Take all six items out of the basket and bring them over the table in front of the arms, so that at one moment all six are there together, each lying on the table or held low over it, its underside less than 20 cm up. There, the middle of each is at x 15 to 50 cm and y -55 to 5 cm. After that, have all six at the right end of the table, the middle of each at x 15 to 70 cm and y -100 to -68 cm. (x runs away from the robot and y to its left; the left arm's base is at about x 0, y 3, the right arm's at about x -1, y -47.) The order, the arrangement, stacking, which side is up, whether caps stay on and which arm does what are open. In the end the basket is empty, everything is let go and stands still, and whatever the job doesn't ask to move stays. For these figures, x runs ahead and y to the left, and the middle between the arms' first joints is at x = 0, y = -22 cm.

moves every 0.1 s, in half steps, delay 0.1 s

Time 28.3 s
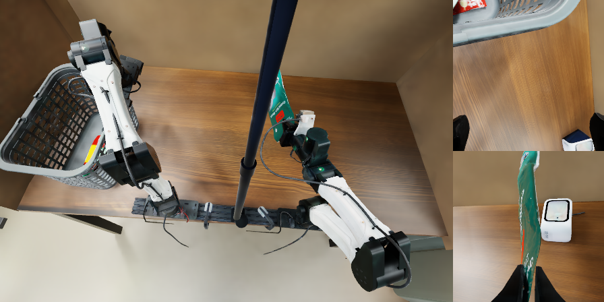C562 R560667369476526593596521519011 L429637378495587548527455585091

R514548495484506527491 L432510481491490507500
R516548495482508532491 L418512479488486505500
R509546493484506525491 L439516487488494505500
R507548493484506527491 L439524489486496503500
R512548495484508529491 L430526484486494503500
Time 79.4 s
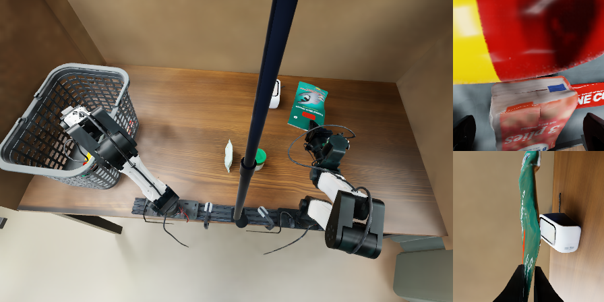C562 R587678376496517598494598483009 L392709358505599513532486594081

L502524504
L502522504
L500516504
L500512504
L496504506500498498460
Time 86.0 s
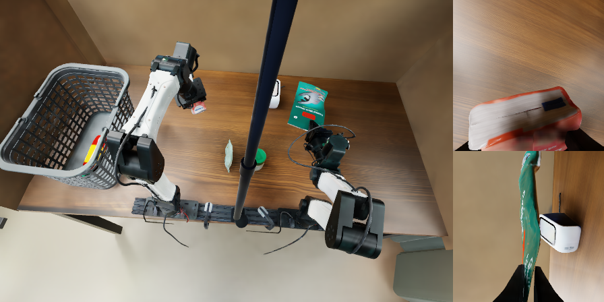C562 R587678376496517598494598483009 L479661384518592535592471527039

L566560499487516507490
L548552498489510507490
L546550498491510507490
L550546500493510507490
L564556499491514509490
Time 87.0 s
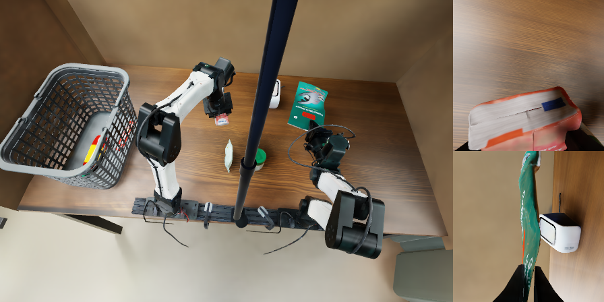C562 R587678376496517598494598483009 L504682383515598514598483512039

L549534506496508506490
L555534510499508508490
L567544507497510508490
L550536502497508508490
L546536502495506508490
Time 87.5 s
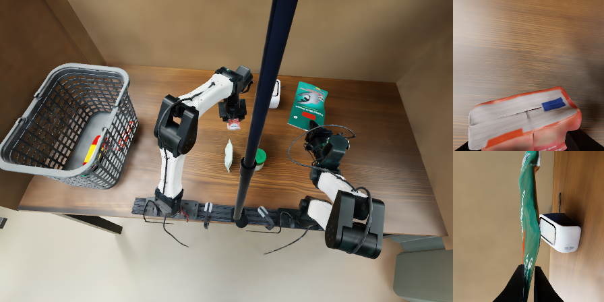C562 R587678376496517598494598483009 L515691384512599508599488505039

L553534506497506510490
L564546503495508510490
L548540498495506510490
L544542498495506510490
L546542504497506510490
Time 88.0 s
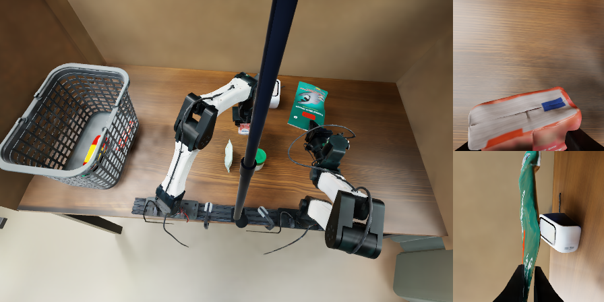C562 R587678376496517598494598483009 L526700384506600502600494500039

L554550504497506510490
L542546499497506510490
L524542498498502506490
L510536503
L504534504
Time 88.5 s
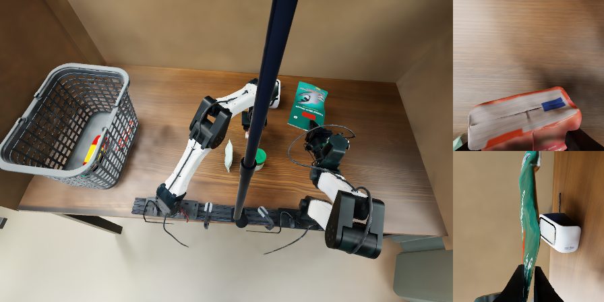C562 R587678376496517598494598483009 L534709384502600498600498496039

L502536500502500504490
L497542492499500508490
L495542488497502508490
L495540488497502508490
L497536490498502506490
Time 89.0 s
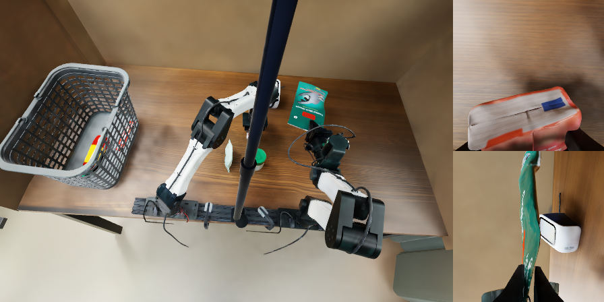C562 R587678376496517598494598483009 L536713385502600499600498496039

L497536490
L495536488498502506490
L493530487498502506490
L493526487498502506490
L493522489498502506490
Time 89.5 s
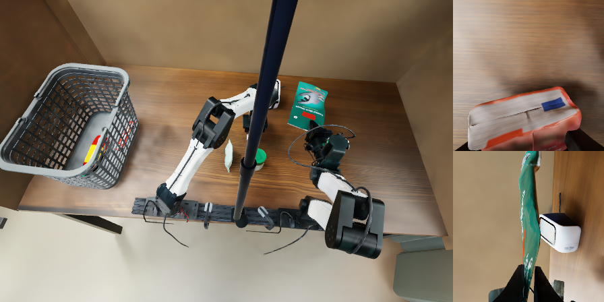C562 R587678376496517598494598483009 L536716385502600499600498496039

L495518488498502506490
L495518488498502506490
L495518490498500506490
L493516491
L494512495
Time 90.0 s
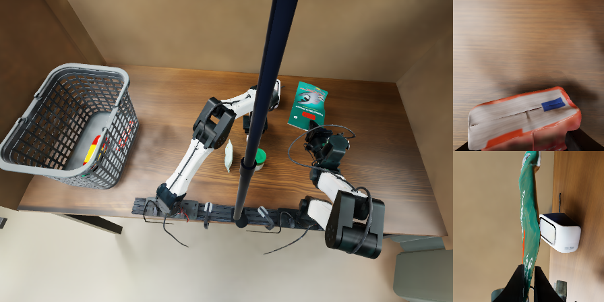C562 R587678376496517598494598483009 L536717384501600499600499495039

L496504498
hold
hold
L498500500500500500536
L498500500500500500536
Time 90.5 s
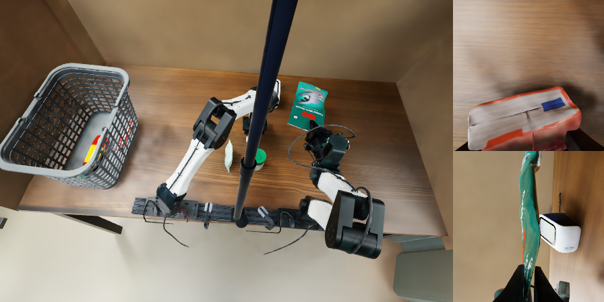C562 R587678376496517598494598483009 L536718384500600498600500496042

L500496502500500500528
L506490505
L509452509
L509414513
L500376520511500489500
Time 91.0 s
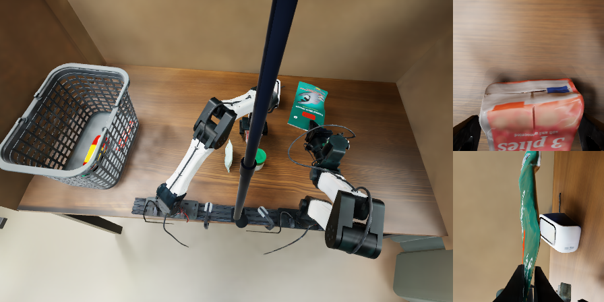C562 R587678376496517598494598483009 L534716383497600496600503496074

L486358521518500480500
L461342509520500478500
L465362509518502480500
L455362510520502480500
L444370499519502484500
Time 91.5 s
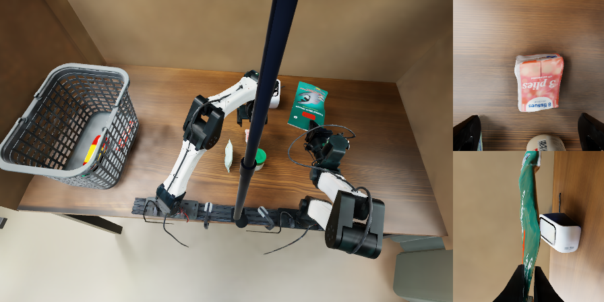C562 R587678376496517598494598483009 L530694385505600505600495497074

L433356495521502484500
L428338498525502482514
L426334498528502480514
L415346495527504484507
L409358489525504488500
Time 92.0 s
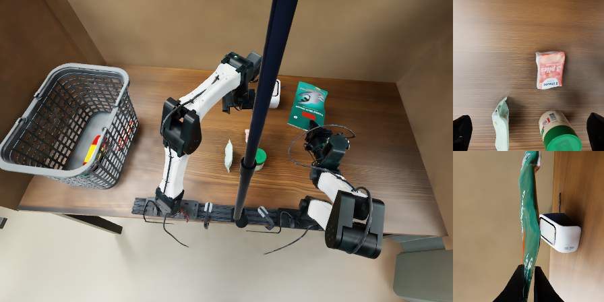C562 R587678376496517598494598483009 L518671384512598516599488498087

L399372486525506490500
L392376485529506492500
L396392482528506496500
L404414478522508498500
L414434479518508503500
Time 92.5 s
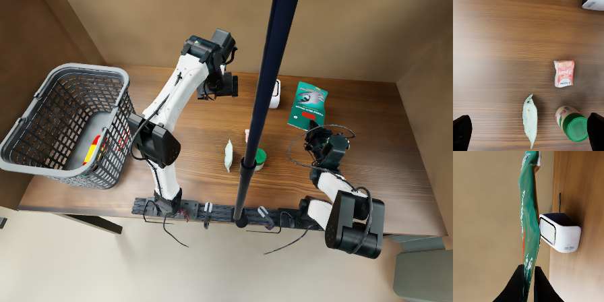C562 R587678376496517598494598483009 L498651383516594531599484498087

L436454481512508503500
L436456479512506503500
L428454476512504505500
L414448475514502505500
L434452475514504503500
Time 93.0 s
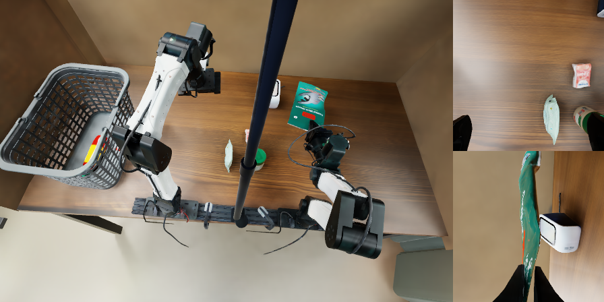C562 R587678376496517598494598483009 L484645381512593536599488498087

L432456475514504505500
L427464472513504507500
L413462471513502509500
L436464473513504507500
L436466473511502509500
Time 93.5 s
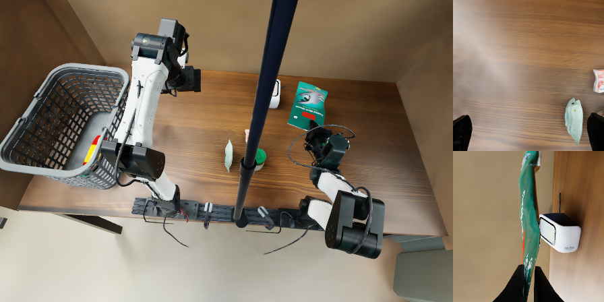C562 R587678376496517598494598483009 L468640379507591541600492501087

L429470472509502509500
L415470471509498511500
L437472471509502509500
L439474469509502511500
L431476469507500513500
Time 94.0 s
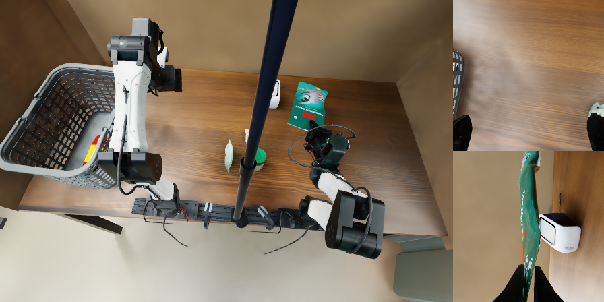C562 R587678376496517598494598483009 L454638377499590544600498506087

L417476469507498513500
L440476473507500511500
L439476471507502513500
L433478471507500513500
L419476468505498516500
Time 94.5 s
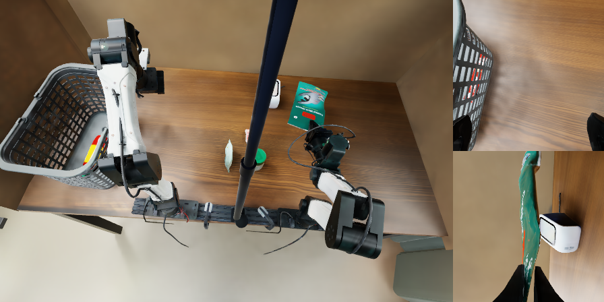C562 R587678376496517598494598483009 L439637374490590543599505512087

L444476476507502513500
L444476478505504514500
L434478479505502516500
L420480478503500516500
L441480485503504514500
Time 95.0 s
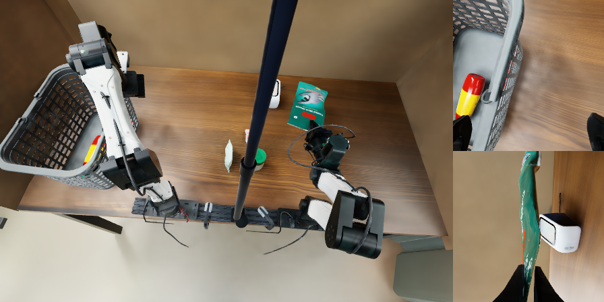C562 R587678376496517598494598483009 L423637370481589541598513517087

L439484487501506514500
L431482490501506516500
L418482485499504516500
L441480491501506514500
L439480489501508514500
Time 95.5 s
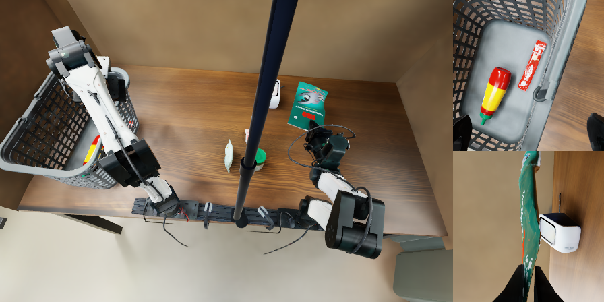C562 R587678376496517598494598483009 L409640367474590536596520519087

L433480487499510516500
L418484485497510516500
L439484491499510514500
L439490489497514512500
L435492487495514512500
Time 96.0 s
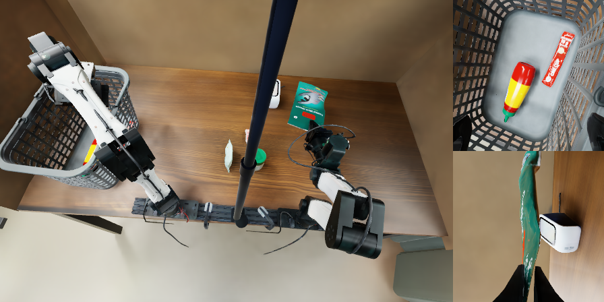C562 R587678376496517598494598483009 L394643364470591530595526516087

L422498484493516511500
L441494489495514510500
L447502488493518509500
L447510486491520507500
L436522483488522505500
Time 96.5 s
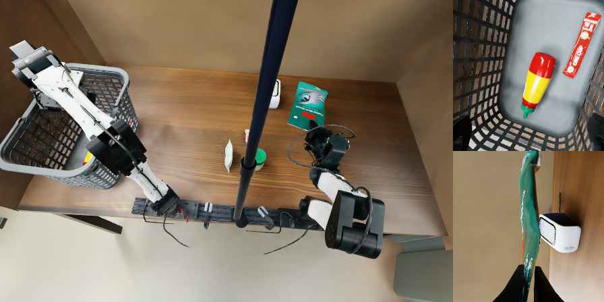C562 R587678376496517598494598483009 L383649361471593523596528509087

L449514490492520505500
L463522491492522501500
L473530490492524497500
L473546488487524493500
L481564488485526487500
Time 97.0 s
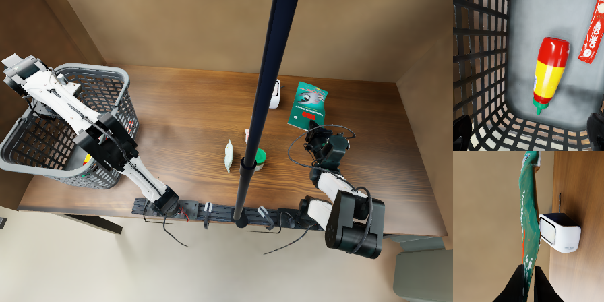C562 R587678376496517598494598483009 L374658357476596515597525497087

L491576487485526483500
L495576486486526481500
L495574486488524481500
L495576486488524481500
L497572488490524481500
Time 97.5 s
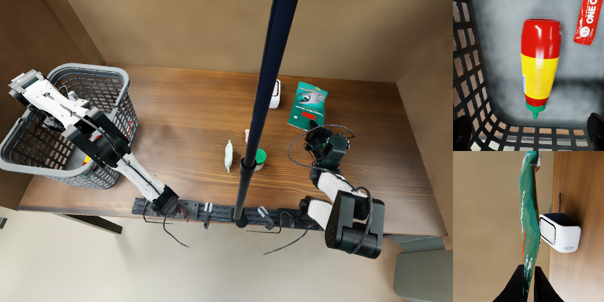C562 R587678376496517598494598483009 L372676355490599504598511481087

L497548492495520486500
L496538494499514492500
L496530496504510496500
L498532496504508494500
L498528496502506494500
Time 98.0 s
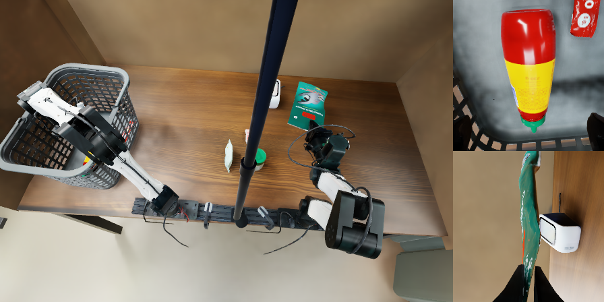C562 R587678376496517598494598483009 L372687353498600498596502472087

L498524498504506496500
L498518498504504496500
L498514498504504496500
L496512498504504496500
L496514498504504496500
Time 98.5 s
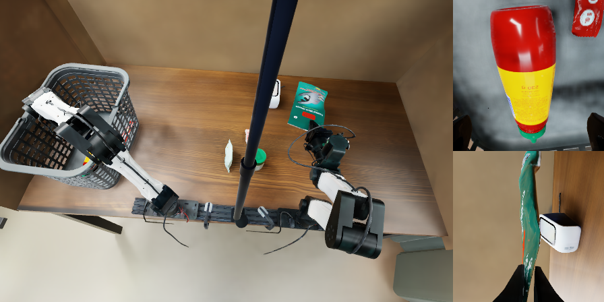C562 R587678376496517598494598483009 L372693353500600497595499470087

L498514498504504498500
L498508498506502498500
hold
L496496500
L496496500506502498500
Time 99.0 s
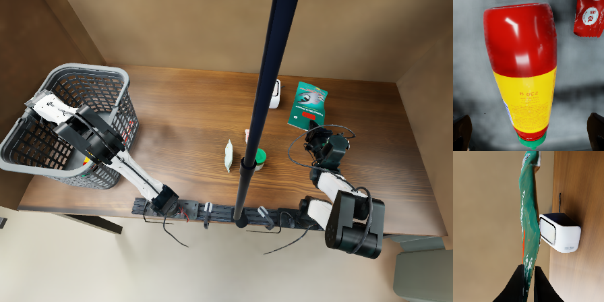C562 R587678376496517598494598483009 L372695353501600496595498470087

L496494500506502498500
L496494502506502500500
L498496506
L501496508
L500494506
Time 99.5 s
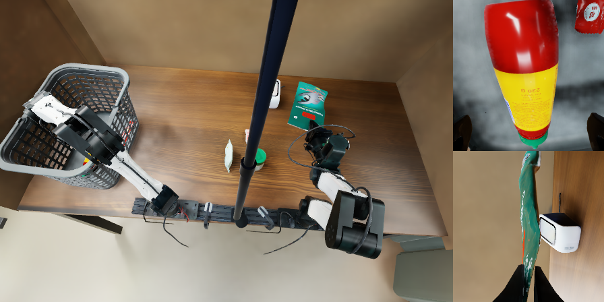C562 R587678376496517598494598483009 L372695352501600497595498469087

L500496504
L498496502
L498496502
L498496500
L498496500
L498496500
L498496500
L498496500
L498496500
L500496500
L498496500
L500496500
L498496500
L498496500
L498496500
L498496500
L506526496500494500500
L509550491500490500500
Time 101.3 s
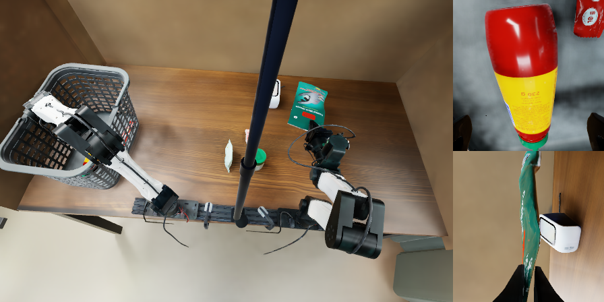C562 R587678376496517598494598483009 L371695353501600499595499469087

L521556484498488496500
L523552482496486494500
L515544487498486496500
L513542489498486496500
L513540489498488496500
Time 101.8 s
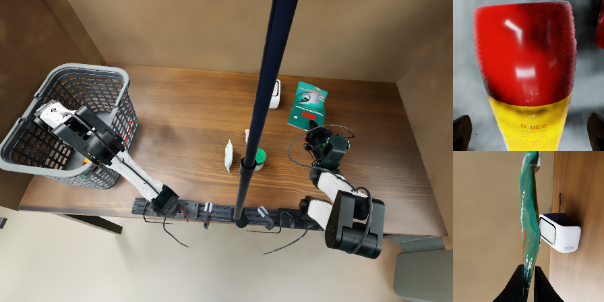C562 R587678376496517598494598483009 L372705353499600500596501474087

L515532489496490494500
L515532489495492492500
L513534489496494494500
L513540489496496494500
L517536487493496493500
